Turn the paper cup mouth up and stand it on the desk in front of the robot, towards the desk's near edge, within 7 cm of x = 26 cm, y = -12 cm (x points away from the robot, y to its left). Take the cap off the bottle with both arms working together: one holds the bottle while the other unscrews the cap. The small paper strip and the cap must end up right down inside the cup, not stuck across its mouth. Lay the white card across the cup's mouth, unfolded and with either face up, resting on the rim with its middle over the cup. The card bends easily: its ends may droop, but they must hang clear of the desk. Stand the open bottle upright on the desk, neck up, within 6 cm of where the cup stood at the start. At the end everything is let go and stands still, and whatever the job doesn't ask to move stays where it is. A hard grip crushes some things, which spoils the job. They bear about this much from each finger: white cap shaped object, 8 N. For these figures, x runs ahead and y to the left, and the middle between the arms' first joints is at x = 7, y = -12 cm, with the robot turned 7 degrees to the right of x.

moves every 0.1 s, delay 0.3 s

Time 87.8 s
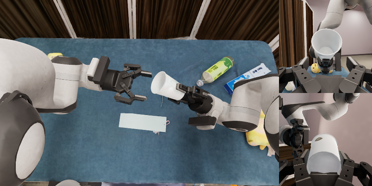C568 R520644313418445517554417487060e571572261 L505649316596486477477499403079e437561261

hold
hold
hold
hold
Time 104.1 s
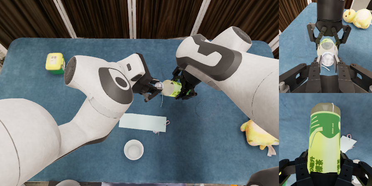C568 R530685327459591489527500404055e550556239 L512661322568571519534493406025e427551229

L500499500465464490490
L500499499465464490490
L500499499465464490490
L500499499465464490490
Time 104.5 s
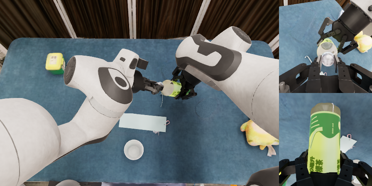C568 R530685327459591489527500404055e550556239 L512661322568570519567450446025e427551229

L500499500466465490490
L500499500472472492490
L501500500479479494490
R498499499 L499499499489489498490
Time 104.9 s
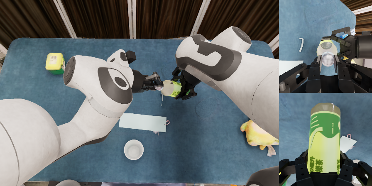C568 R530685327459591489527500404055e550556239 L512661322568570519570429509025e427551229

R498498499 L497497498497497500490
R499498499 L493493497
L490489497
R506501499501505503490 L483484493
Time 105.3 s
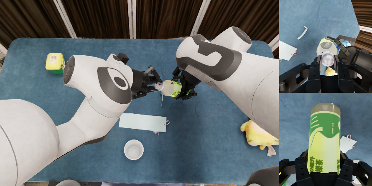C568 R530685327459591489527500404055e550556240 L511660322568571519554434551025e427551228

R511503498502509505490 L477480490499501501490
R518501497505515510490 L475494470494503508490
R519499497506519512490 L475508454491504515490
R521499495507522514490 L480525442488505521490
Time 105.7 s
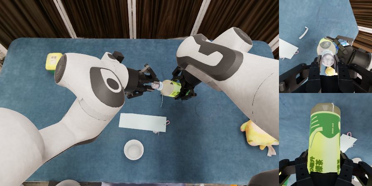C568 R530684327456589490523501403055e550555238 L507656321568571519554433551025e423551222

R522501495506523514490 L484528442488505521490
R522500496507524515490 L485532443487505522490
R523499496507524515490 L485531445488505522490
R522499495507524515490 L484530445489505521490
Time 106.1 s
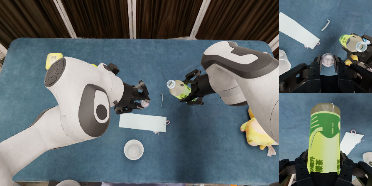C568 R538684325441580511493509401055e552554234 L498660302553585505570453554025e417553208

R522499495507524515490 L485530447489505520490
R523499495507523514490 L488531462492503515490
R523499494507523514490 L492531476495502511490
R523499495506523514490 L496530492498501505490
